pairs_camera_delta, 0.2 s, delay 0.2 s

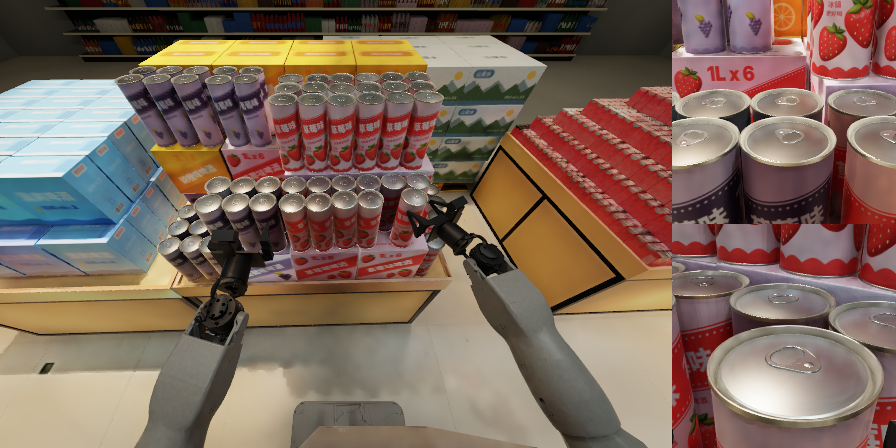R 254 -45 668, -49 -64 59, 87 -37 32, 86. L -221 14 566, -1 -77 63, 100 -1 2, 89. Base. Camera 697, 0 -63 -77

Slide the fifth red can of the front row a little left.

R: position x=-10 y=-12 z=+30 rotation rx=+1.3 ry=+0.3 rz=+1.7 grip=-7 | L: position x=+0 y=+0 z=+0 grip=+1 | base forward=+0 left=+0 turn_left=+0.0
